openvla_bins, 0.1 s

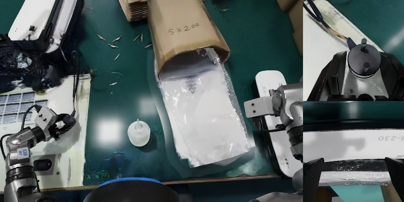R 385 40 568, 38 31 87, -1 -94 34, 77. L -295 66 662, 53 -34 77, 77 58 -27, 39. Camera 678, 0 -38 -92

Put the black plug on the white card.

128 128 128 128 128 128 239 123 133 128 128 129 132 0
